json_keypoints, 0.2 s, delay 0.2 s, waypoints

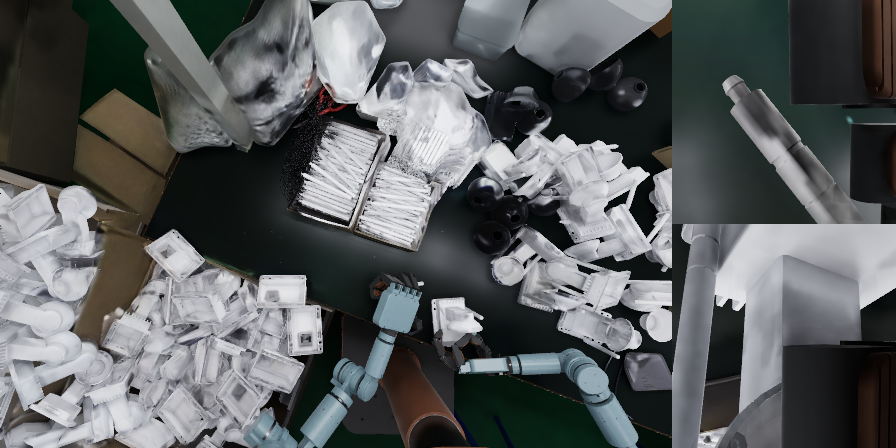R 268 -78 41, 86 9 -51, -1 -98 -19, 69, tips -73 -65 114, -93 -149 119, -65 -153 116, -14 -81 61, 5 -92 53. L 401 104 46, 24 36 -90, 97 -4 24, 4, tips -74 91 90, -70 109 105, -41 102 93, -12 82 61, 8 92 54. Camera 499 264 1082, 7 0 -100, 1 -100 0
{"right": {"points": [165.3, -89.0, 102.1, 268.7, -34.9, 49.6, 267.9, -122.0, 33.1], "thumb": [-73.1, -65.0, 114.1], "index": [-92.7, -149.4, 118.8], "middle": [-65.2, -153.2, 116.1], "ring": [-13.9, -81.0, 61.4], "little": [5.5, -91.8, 52.6]}, "left": {"points": [371.8, 60.9, 153.8, 412.3, 103.4, 48.4, 388.9, 104.5, 42.6], "thumb": [-74.3, 91.2, 90.4], "index": [-69.6, 109.0, 105.1], "middle": [-41.3, 101.9, 92.9], "ring": [-12.0, 82.1, 60.8], "little": [8.3, 92.0, 53.8]}}

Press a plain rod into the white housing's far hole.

{"right": {"points": [165.5, -89.5, 102.3, 268.3, -36.1, 49.4, 268.1, -120.3, 33.4], "thumb": [-72.9, -65.2, 113.8], "index": [-92.7, -149.5, 118.8], "ring": [-13.9, -81.1, 61.6], "little": [5.5, -91.9, 52.7]}, "left": {"points": [371.3, 63.8, 113.8, 411.4, 107.2, 8.7, 389.0, 108.4, 3.2], "thumb": [-74.6, 91.3, 90.4], "index": [-69.9, 109.6, 105.5], "middle": [-41.4, 102.1, 93.1], "ring": [-12.0, 82.2, 61.0], "little": [8.3, 91.6, 52.9]}}
